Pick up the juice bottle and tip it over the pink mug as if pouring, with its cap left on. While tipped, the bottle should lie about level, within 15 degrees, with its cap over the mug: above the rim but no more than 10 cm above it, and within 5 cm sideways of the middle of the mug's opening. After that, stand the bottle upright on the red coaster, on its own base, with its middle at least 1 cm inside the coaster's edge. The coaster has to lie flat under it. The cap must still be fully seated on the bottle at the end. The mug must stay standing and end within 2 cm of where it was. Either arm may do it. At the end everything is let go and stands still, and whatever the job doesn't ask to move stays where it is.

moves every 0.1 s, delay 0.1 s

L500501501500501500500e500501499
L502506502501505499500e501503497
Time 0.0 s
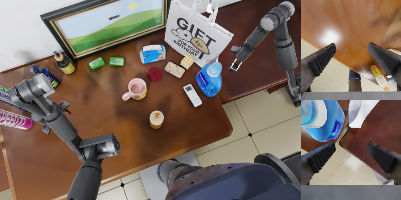C576 R605750362503600497551501586074e653711322 L408736289501600494549504587075e443712256

L505511504502510498500e502506495
L507515507502514497500e503508493
L510519509503518496500e503510491
L513522509504522495500e503512489
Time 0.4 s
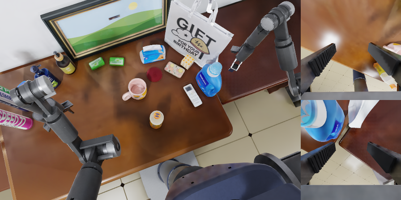C576 R605750362503600497551501586074e653711322 L411740292504600498567498574075e443714254

L517525510504525494500e503514487
L521527510505528494500e503515485
L525529510507531493500e504516483
L529530509508531492500e505517482
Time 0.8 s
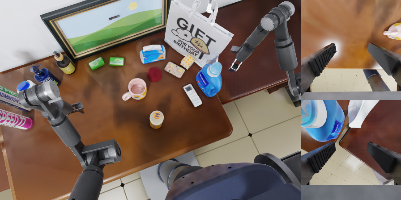C576 R605750362503600497551501586074e653711322 L420750297514599503592486538075e444719248

L534530509509532491500e505517480
L538528507511533490500e505517479
L543527505512533489500e506517478
L545525502513532489500e506517477
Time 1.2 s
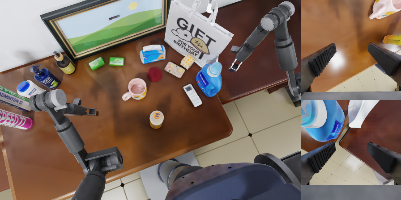C576 R605750362503600497551501586074e653711322 L436760301531595508594470484075e445726240

L547522500515532489500e506516476
L550519498516530488500e506516475
L551514495516528488500e506514476
L550511493517526488500e507513476
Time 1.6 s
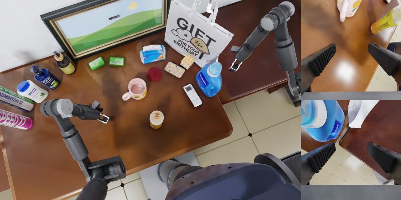C576 R605750362502600497551501586074e653711322 L457767301552585510568466435075e447732231

L548507492517524488500e507512477
L547504490517521487500e506511477
L542501490516518488500e506510478
L539499489516516489500e505509480
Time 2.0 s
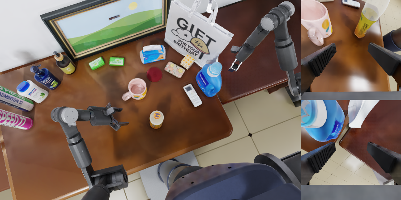C576 R605750362502600497551501586074e653711322 L476767297570571510535478409075e449737222

L535496490515513490500e505507481
L531495490513511490500e505506484
L524496492510509492500e504505487
L519497494508506494500e503504489
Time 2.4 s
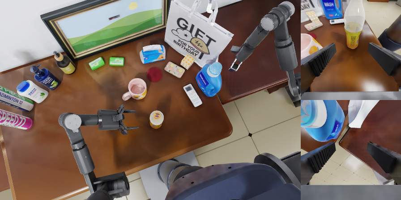C576 R605750362502600497551501586074e653711322 L490764293582557509514496401075e451739215

L514497495506503495500e504503490
L508499497503501497500e503502494
L503501499e502501497
hold
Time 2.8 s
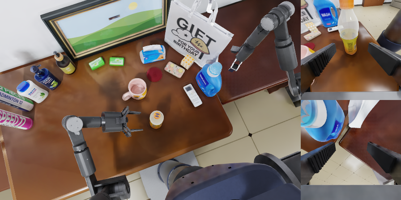C576 R605750362502600497551501586074e653711322 L493763292584554509511499401075e451740213

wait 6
L504502502
L507505503
L510506503e489501494
L511507504e485502493
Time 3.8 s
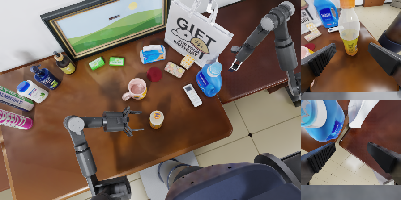C576 R605750362502600497551501586074e653711322 L496764294584553511512501401075e451740213

L509510501
L510508502500501500500
L511507502e492501496
L511507503e489501495
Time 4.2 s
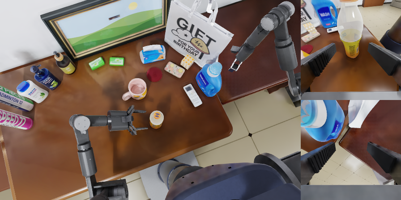C576 R605750362502600497551501586074e653711322 L501767296585552510511501401075e449741211

L510510500
L511508501
L512507501
L512507501e491501496
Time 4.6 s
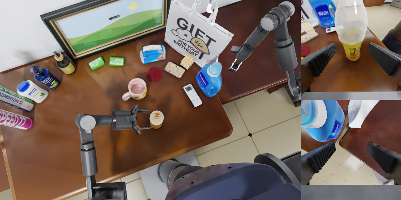C576 R605750362502600497551501586074e653711322 L506771296585553510511501401075e447741210

L512507501e488501495
L509509499
L511508500
L512508501
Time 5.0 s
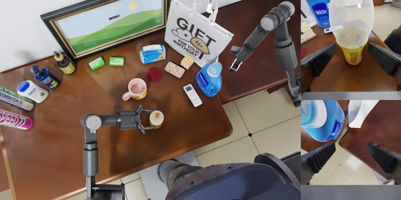C576 R605750362502600497551501586074e653711322 L510774296584553510511500401075e445741209

L511506501e493500498
L511506501e489500498
L504506498
hold
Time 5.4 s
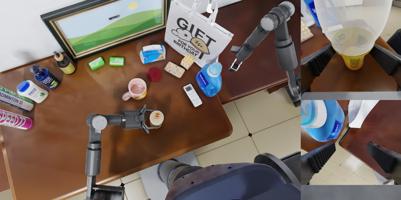C576 R605750362502600497551501586074e653711322 L514776297584553510511501401075e444741209

L500500500500500500472
L500500500500500499472
L500500500500500500480
L500500500500500500484
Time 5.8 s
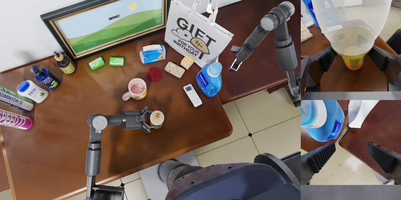C576 R605750362502600497551501586074e653711322 L514776297585552509511500401063e444741209

L500499500500500499485
L500500501500500500485
L500494500
L500487500
L500479500
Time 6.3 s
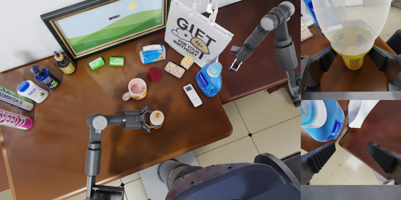C576 R605750362502600497551501586074e653711322 L514773296585553509511499401063e443741209

L500472501
L500476502e487497504
L500482501e485497503
L498493499
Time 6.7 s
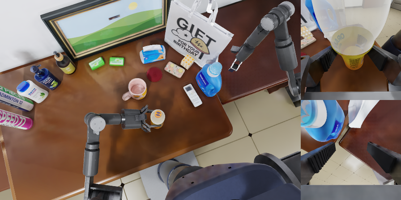C576 R605750362502600497551501586074e653711322 L514765296585553509511499401062e442741210

L499498501
hold
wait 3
L501499501499499499490e501500499
L505497505497495497490e504501498
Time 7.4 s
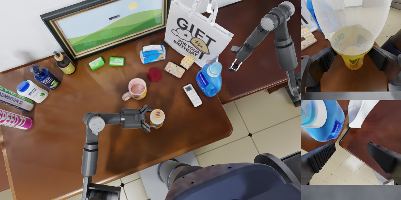C576 R605750362502600497551501586074e653711322 L514764296585552509511499401062e441740210

L510494512493491493490e507502496
L514492517489487490490e511502496
L515491521486483487490e514503493
L516489524484481484490e517504492
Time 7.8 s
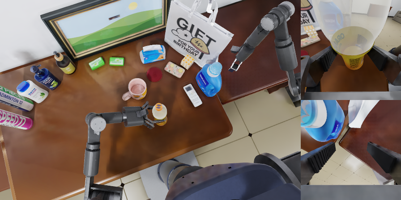C576 R605750362502600497551501586074e653711322 L519761304588543519529482406062e444741209

L515489528481480482490e519503492
L513488531479479479490e521503493
L509488534477478477490e522503491
L505492533476478476490e522502491
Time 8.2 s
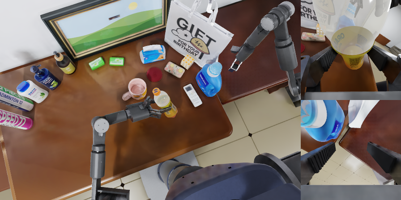C576 R605750362502600497551501586074e653711322 L525755318589525537545443431062e452742205

L500494533477479475490e523502490
L496497530477480475490e522501490
L492499529477481475490e522500490
L491503525479482476490e520500491
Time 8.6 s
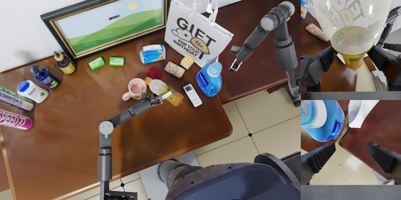C576 R605750362502600497551501586074e653711322 L523752332581510558532410471062e461743201

L489506522482484478490e518500491
L489507516485487480490e516499493
L490507513487490484490e513499495
L492506509491492488490e510499496
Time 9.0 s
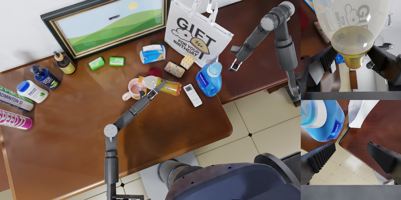C576 R605750362502600497551501586074e653711322 L518755341568504573505400501062e467743198

L496503505495495493490e506500497
L499502501498499497490e502500499
hold
hold
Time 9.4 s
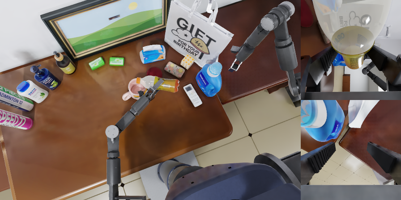C576 R605750362502600497551501586074e653711322 L517756342566504575501400504062e469743198

hold
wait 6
L504498503501501503490e497500504
L514495510506505511490e486500516
L525492518514511520490e471498533
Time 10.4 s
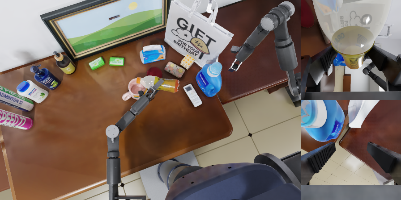C576 R605750362502600497551501586074e653711322 L520756343568506573507400501062e465742202

L530493525519515530490e457493549
L527499527523517537490e449485558
L517507527527519542490e444476563
L500516529527519545490e442466565
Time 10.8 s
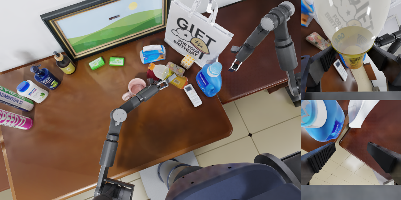C576 R605750362502600497551501586074e653711322 L532755353578520559549422461062e448736222

L481521531527518546490e444459560
L466522531525516544490e451455552
L456518531520513538490e459457542
L457513526515510529490e470464530
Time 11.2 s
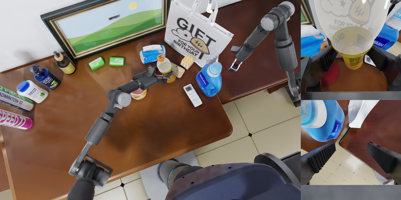C576 R605750362502600497551501586074e653711322 L518767366569549553566487426062e429721244

L468506518509505518490e481477517
L486501507504502507490e492491506
L497500501
hold
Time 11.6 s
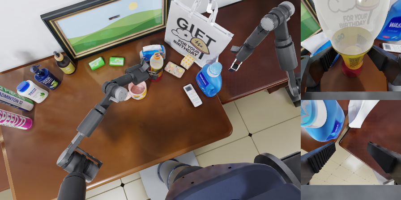C576 R605750362502600497551501586074e653711322 L513768369565553554564499423062e424714249

hold
hold
L498503501
L496506501
L495509501
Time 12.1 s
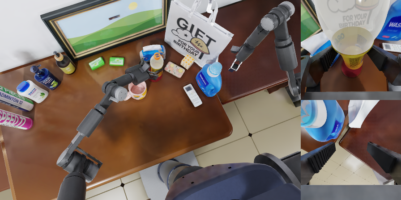C576 R605750362502600497551501586074e653711322 L513769369565553554564500423062e424715249

L495510501e511508496
L496510501e513509496
L501507501
L501507500
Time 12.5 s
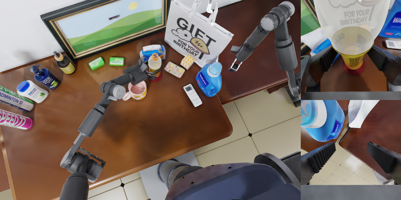C576 R605750362502600497551501586074e653711322 L510773370565553554564500423062e426717248

L500507500
L500504500499500500514
L500501500499500500513
L500500501500500500511
